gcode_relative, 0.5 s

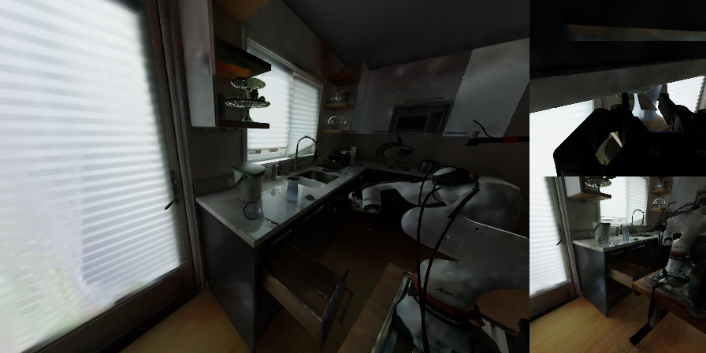R 580 -339 -2, 78 62 1, -62 78 0, 43. Camera 63 627 469, 76 -58 -29, -60 -80 3

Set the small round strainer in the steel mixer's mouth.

G91 G1 X0.0 Y-0.3 Z0.2 A0.4 B0.1 C-0.1 S0.3
